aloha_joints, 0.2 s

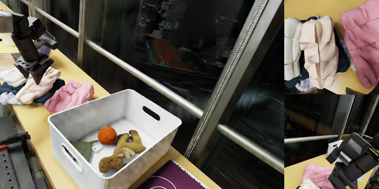R joints 41 145 140 -60 0 12, 405 369 143, 32 28 -91, 51 -86 -9, 59. Camera 310 -412 551, 59 64 -48, 79 -57 21
[0.722, 2.523, 2.438, -1.050, -0.002, 0.209, 0.79]

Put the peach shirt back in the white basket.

[0.722, 2.523, 2.415, -1.029, -0.002, 0.210, 1.00]
